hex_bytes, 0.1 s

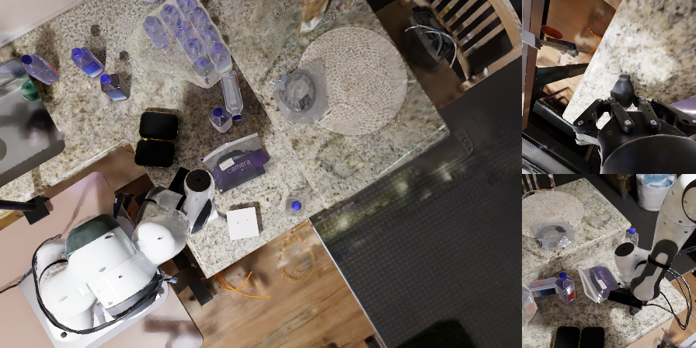R -205 1542 47, -9 98 -19, 42 21 88, 43. Camera 1570, 0 99 11, 100 0 0

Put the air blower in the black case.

80E7D7789800800800FAC
